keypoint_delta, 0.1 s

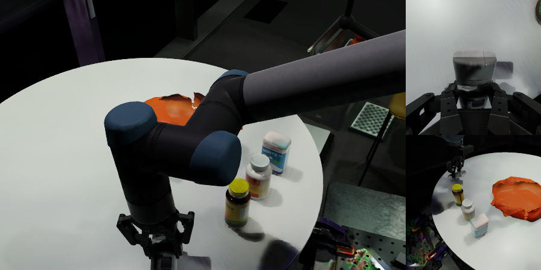R -72 680 456, 12 99 -8, 99 -12 -5, 40. Camera 736, 0 66 75, 100 0 0

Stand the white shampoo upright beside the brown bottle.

R496492471519495566508494553
